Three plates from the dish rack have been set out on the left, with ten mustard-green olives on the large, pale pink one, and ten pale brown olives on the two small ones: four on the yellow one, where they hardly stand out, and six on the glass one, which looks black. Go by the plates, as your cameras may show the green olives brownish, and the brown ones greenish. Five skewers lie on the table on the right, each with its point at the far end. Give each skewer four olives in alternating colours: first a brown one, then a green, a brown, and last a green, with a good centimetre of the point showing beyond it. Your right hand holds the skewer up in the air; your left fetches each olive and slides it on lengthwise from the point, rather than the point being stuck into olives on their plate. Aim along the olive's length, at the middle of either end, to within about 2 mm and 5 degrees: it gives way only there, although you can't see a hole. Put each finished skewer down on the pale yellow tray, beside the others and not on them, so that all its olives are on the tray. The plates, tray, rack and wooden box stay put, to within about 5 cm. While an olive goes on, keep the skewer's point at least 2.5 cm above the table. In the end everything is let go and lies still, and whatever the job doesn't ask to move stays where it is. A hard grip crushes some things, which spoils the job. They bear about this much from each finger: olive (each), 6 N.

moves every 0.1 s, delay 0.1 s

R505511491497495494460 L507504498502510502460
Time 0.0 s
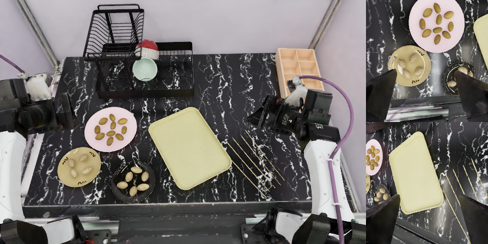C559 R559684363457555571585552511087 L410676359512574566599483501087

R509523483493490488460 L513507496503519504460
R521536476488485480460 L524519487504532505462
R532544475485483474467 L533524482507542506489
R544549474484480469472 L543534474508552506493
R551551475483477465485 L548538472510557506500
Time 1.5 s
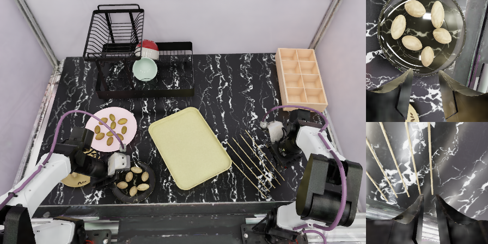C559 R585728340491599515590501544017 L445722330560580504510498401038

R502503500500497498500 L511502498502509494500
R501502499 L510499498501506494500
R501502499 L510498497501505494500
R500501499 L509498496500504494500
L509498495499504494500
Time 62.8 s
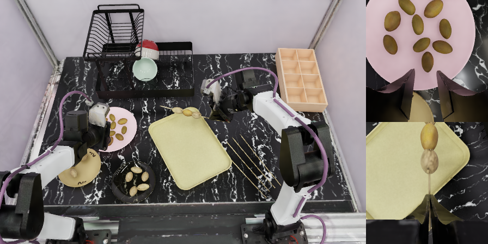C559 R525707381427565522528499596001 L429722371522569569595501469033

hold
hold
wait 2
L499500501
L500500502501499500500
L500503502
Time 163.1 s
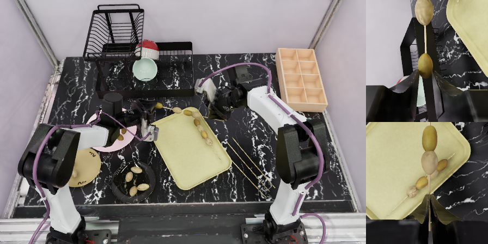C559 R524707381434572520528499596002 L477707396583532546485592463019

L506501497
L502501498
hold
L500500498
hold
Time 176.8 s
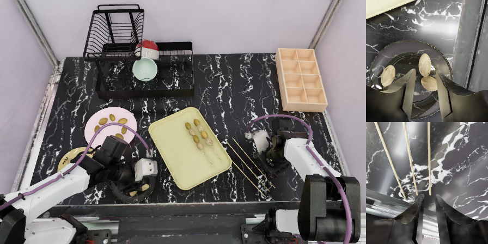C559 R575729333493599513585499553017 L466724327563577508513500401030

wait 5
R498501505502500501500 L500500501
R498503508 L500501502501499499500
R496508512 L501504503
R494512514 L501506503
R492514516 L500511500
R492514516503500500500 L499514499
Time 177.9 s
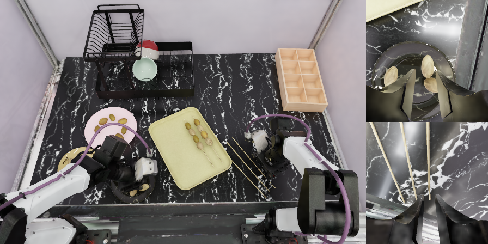C559 R575731334492599512585500553017 L466724328564576509513501401030

R492514513503500500500 L499516498
R494515509 L500516499
R496513504 L500515499
R497512500 L500514499500500500500
R497510496 L500510499
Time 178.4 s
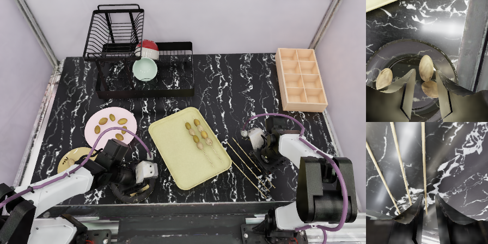C559 R573735339492599515584499554017 L466730328563577508513500401030

R497508494 L500507499
R497507494 L500505499
R497507493 L499504499
R497506494 L499503498
R498505495 L499503497
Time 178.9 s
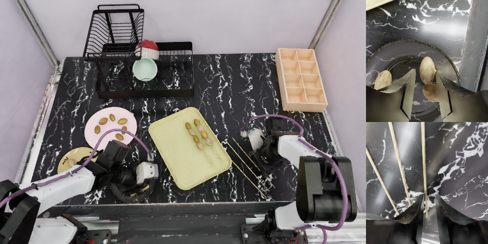C559 R573736339492598516584498554017 L466732328564577509513501401030

R498505495 L499503497
R498505495 L499503497
R498505495 L499503497
R498505495 L499502498
R498505495498500501483 L500500499499500500495
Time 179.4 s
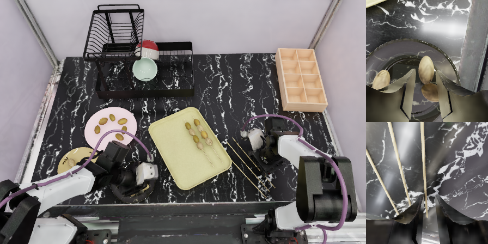C559 R573736339492598516585498553017 L466732328563577509513500401030

R498505495498500501483 L500500500499500500495
R498505495498500500490 L500500500499500500495
R497505493 L500499500500500500495
R497505493 L500499500500500500495
R498505493 L501498500500500500495
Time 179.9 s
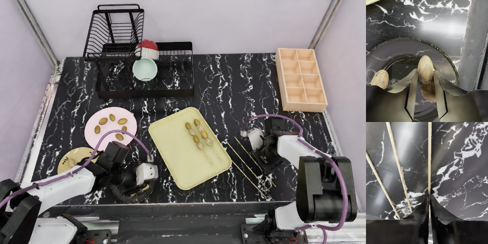C559 R573736339493598516585497553001 L466733327563577508513500401023

R497505493
R497505493
R497505493
R498505493
R497505493
R494503497504497507500
R491501500511495512500
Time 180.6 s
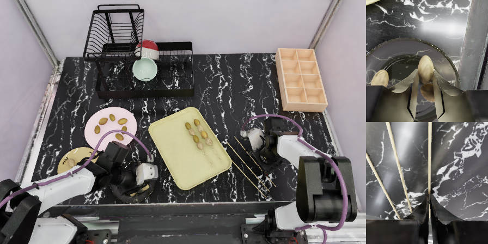C559 R573736339493598516585497553001 L466733327563577508513500401020

R491497499521495518500
R490494498527494523500
R493493496528496523500
R496493495526496521500 L500499502
R496494497519496515500 L500499502
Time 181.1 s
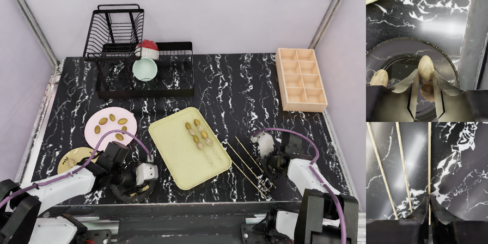C559 R573735338477587543586497551001 L465733327563577508513499401020

R496495499513495510500 L500499502
R494496501507494505500
R495496502505495503500
R496496502504496502500
R498497502503497501500
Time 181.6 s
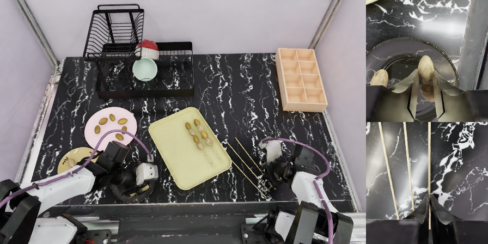C559 R573735337468579553586500551001 L466733327563577508513499401020

R499496502503498501500
R500497502
R501497502
R501498501
R501498501
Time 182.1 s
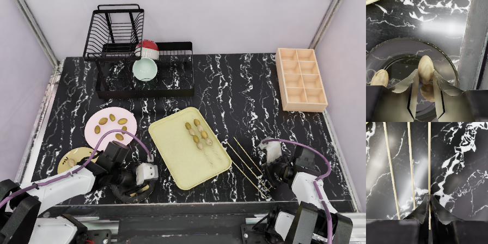C559 R572735337466577554585500553001 L466732327563577508513499401020

hold
hold
hold
hold
R499499495497500500500 L499500498499500500495
R498497491494501501500 L498500496498500501495
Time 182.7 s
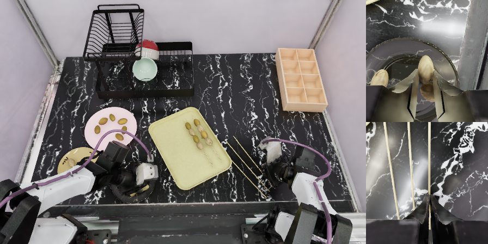C559 R572734337466577554584500554001 L466732327563577508513499401019

R499488494495501500500 L497496494497500502495
R501478501497502499500 L496492493497500502508
R496467516501499497500 L497483499501502502500
R490463526502496496500 L498477504504503501500
R472468533500489497500 L500473520512507502500
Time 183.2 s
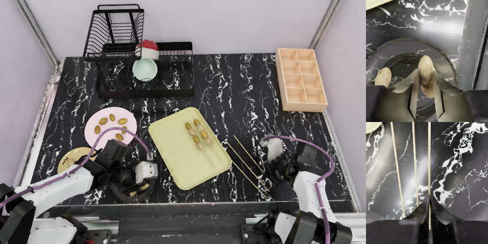C559 R571729338465577553584500555001 L466728328563577508513500401019

R461473537497485497500 L501473534519509502500
R451478541495481497500 L500476552527511503500
R448481544494479496500 L499480566532512504500
R448481546495479496500 L500483578537513505500
R447478548497479496500 L502482587541514504500
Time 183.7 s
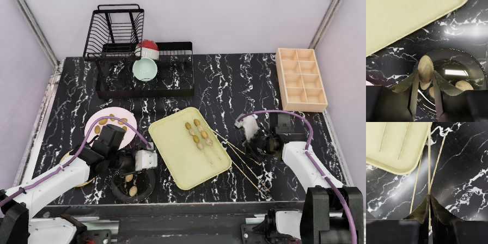C559 R553719352453580538564502577001 L468717343567572520502525403019

R446478548498478496500 L503478591544515502500
R445479548498477495500 L504474592546516500500
R449481546500479496500 L504473591546516498500
R453482543501481496500 L505472587545516496500
R465487530501486497500 L505475580541514495500
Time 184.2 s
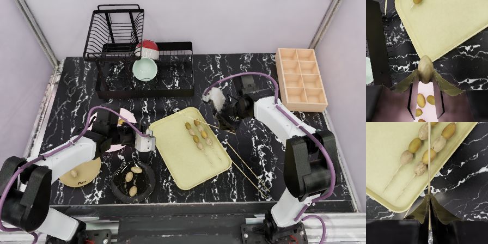C559 R532711374446581523540501592001 L468712374570559540489565425019

R472490522501489498500 L506477573538513495500
R484495509500493498500 L509482556531511495500
R490498502499496499500 L512487542526509496500
R494499499499497499500 L514492521519507497500
R494499499 L515495509514506498500
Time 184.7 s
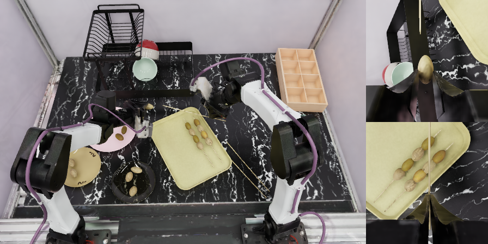C559 R525708382445582519531499595001 L469709397578540549486587452019

R493498500 L512496502509504498500
R493498501 L509499500506503499500
R494498501 L508504498503503499500
R496499501 L506508497
L504509497
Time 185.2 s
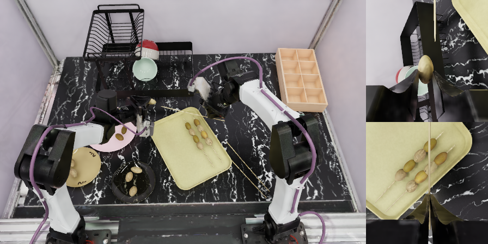C559 R524708382445582517529499596001 L472706399580533550487591461019

L503509497
L503509497
L503509496
L502508496
L501506496
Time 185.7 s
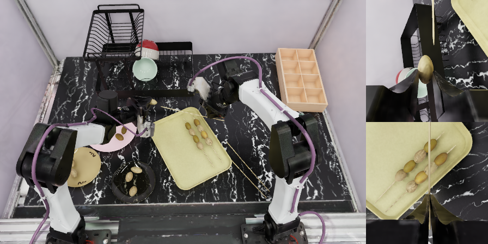C559 R523708382445582517529499596001 L472707399581532549487592462019

L499504497
L499503499
L499502499
hold
hold
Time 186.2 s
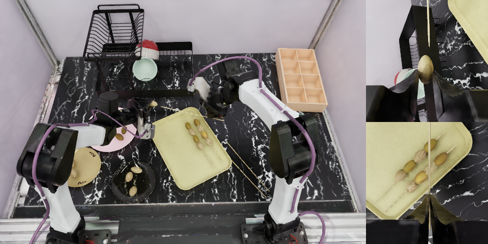C559 R523708382445582517529499596001 L473708398581533549486591462019

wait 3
L502501500
L505502500499501501500
L508503499
L510504499
L507503500
L503501502
L500499504
L499498505
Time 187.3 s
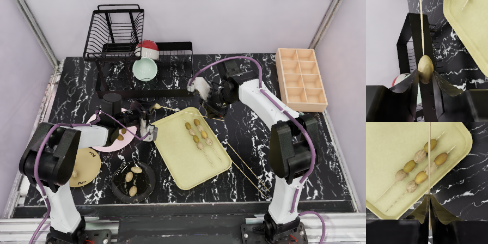C559 R523708382445582517529499596001 L476710396582534546485591461019

L499498505
L499498505
L499498505
L499497504
L500497504
L500496503
L500497502
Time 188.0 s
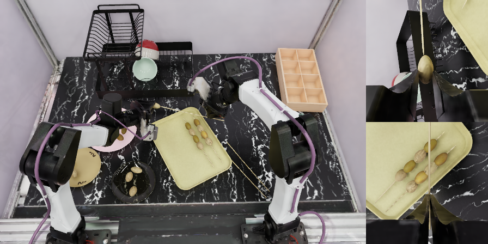C559 R523708382445582517529499596001 L475710397581534548485591461019

hold
hold
hold
L504501497499502500500
L507501495
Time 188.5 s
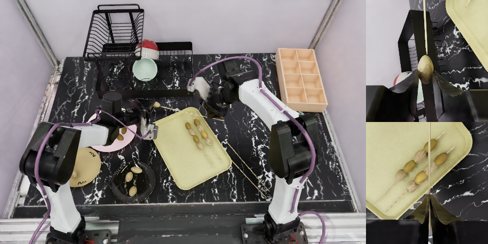C559 R523708382445582517529499596001 L475709398581534548485591462019

L510499495500503499500
L511497496
L511495498500500497500
L511494500500498495500
L514498497499498494500
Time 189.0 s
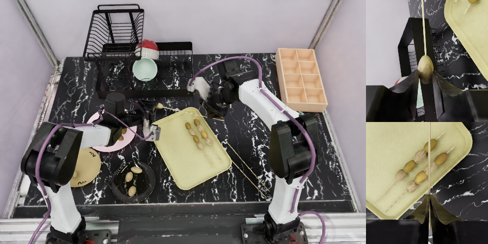C559 R523708382445582517529499596001 L479709396582534546484591461019

L516502494498498494500
L513502494499499495500
L508501495500500496500
L503500496501500497500
L500500497501500497500
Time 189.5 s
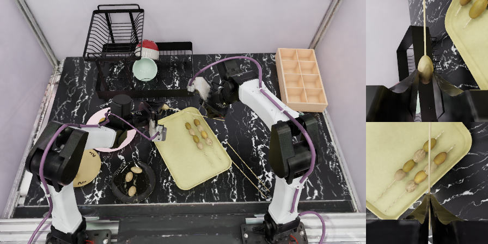C559 R524708382446582517529499596001 L483709395583532546488590459019

L500500497
L500500497
L500501497
L500501497
L500501498
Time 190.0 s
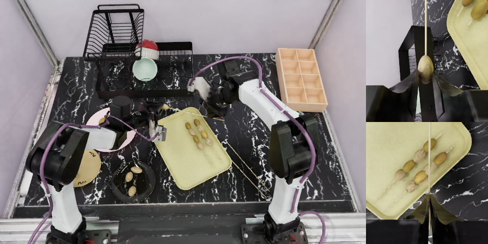C559 R524708382446582517529499596001 L483709395583529547490591461019

L500502498
L500502498
L500502498
L500502498
L500501499
L500502499
hold
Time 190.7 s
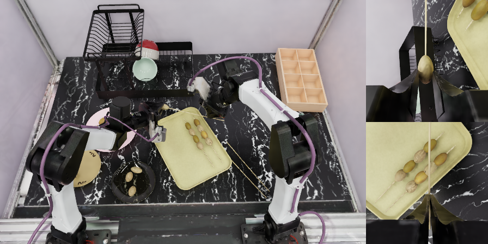C559 R523708382445582517529499596001 L483709395583529547491591461019

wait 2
L502502500499498500500
L504501500499497500500
L511501499499497501500
L518501497499496501500
L527500494500497501500
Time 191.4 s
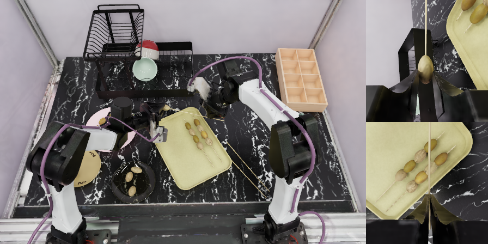C559 R523708382445582517529499596001 L485709394584529547491591460019

L533499492
L533497493501498500500
R499500503 L531496494501499500500
R499499504 L524495498
R499499504 L519493500
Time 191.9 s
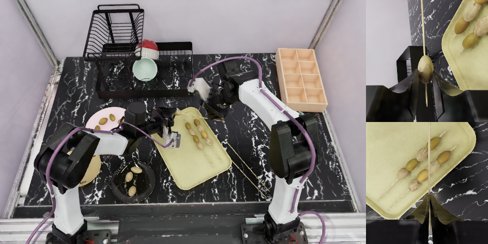C559 R524708381446583515529501596001 L496710389583531546489591459019

R499499504 L512492500501499499514
R499499504 L506492499500498499511
R499499504 L499492495499496500508
L491493491497493501500
R500500499 L477496485492486502500
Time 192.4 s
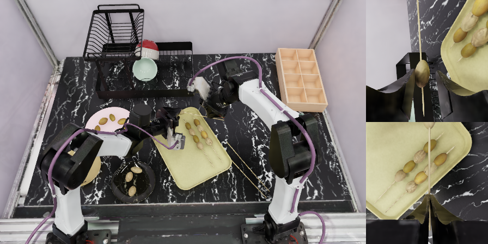C559 R523708382445582517529499596001 L499710388583531546489590459031

R500500500500500501500 L465499481487479504500
R500500500500500502500 L449504483480469505500
R500500498500500503500 L437507488476460505500
R500501495499499503500 L427508494473453503500
R501502493499499504500 L421511495470448502500
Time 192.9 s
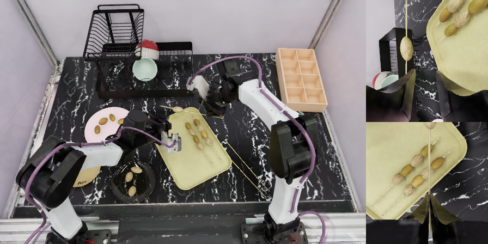C559 R522707384443580519528497596001 L486711381569543558499581441031

R503502492498499504500 L418513497469445499500
R505501492498499504500 L416513498469444497500
R506498493499500503500 L417505503471443492500
R507497493 L421498505474443488500
R506496493 L423495505477443484500
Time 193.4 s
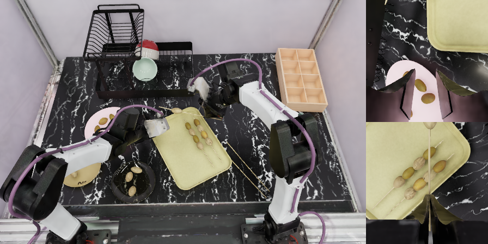C559 R521709383440578518527499596001 L460718380533567566541553426031

R506494493 L426496504479444482500
R506493494 L426499504481444479500
R506493494 L427502506483445478500
R505494495 L433508505486449478500
R504497495 L441509505489454480500
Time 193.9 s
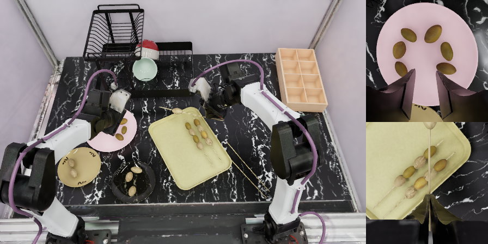C559 R522708383439577519528498596001 L431719384507579561590521463031

R502502495 L460509503492464483500
R502504495 L473507504495473487500
R501504496 L487503504498483492500
R501503498 L493499503499489495500
R500502499 L496495504500494498500
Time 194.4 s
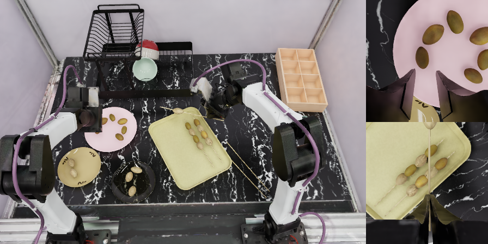C559 R523707382439577518527498596001 L418725384499584554600501499031

L496493504501496499500
L495494504501497501500
L494493504
L494493504
L494493504
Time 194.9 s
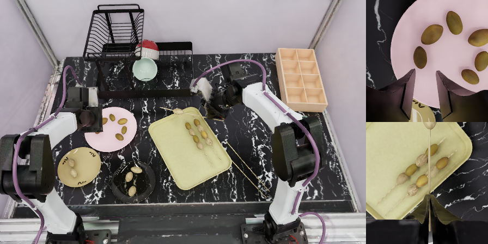C559 R523707381439577518527499596001 L418725384500584553600499502031

L494494504
L495497502
L496499500
L498500500
hold
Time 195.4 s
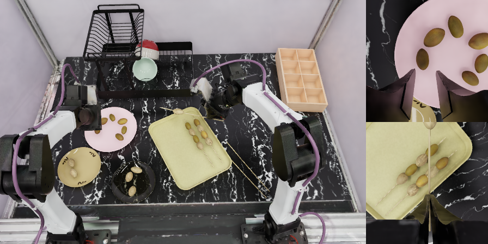C559 R523707381439577518527499596001 L417724385499584554600499503031

hold
hold
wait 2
L500501501500499499500
L500501501501498499500
L500505501501496499500
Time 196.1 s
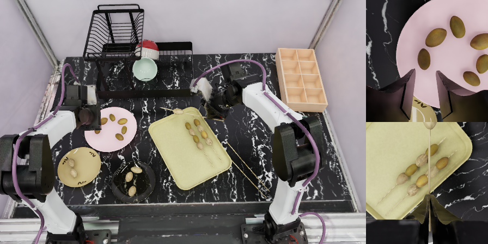C559 R523707381439577518527499596001 L417724385498584554600500504031

L500508501501495500500
L500513501501496500500
L500517500
L501521498
L501524496
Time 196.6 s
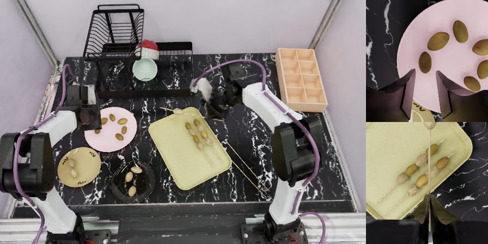C559 R523708381439578518527499596001 L416725386496584555600500508031

L502523495499500500500
L502521495
L502515496
L502511496
L502509496
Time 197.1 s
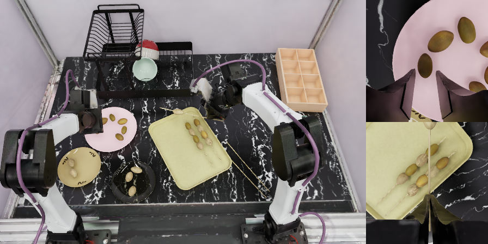C559 R523708381439578518527499596001 L416731385496584554600500508031

L502508496
L502509495
L501509494
L501508495499500500495
L500505497499500500495
